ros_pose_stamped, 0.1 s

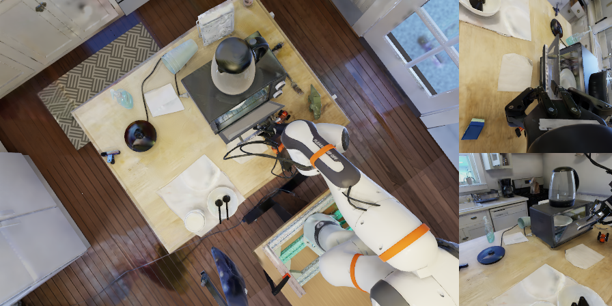R 520 -32 165, 54 40 -74, 82 -5 57, 27. Camera 493 142 1126, 3 -3 -100, -62 -78 1
pose: {position: {x: 0.5204, y: -0.0321, z: 0.1654}, orientation: {x: 0.634, y: 0.685, z: 0.354, w: 0.067}}
gripper: {position: 0.0272}

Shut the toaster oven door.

pose: {position: {x: 0.5555, y: -0.0360, z: 0.1902}, orientation: {x: 0.652, y: 0.680, z: 0.331, w: 0.053}}
gripper: {position: 0.0276}
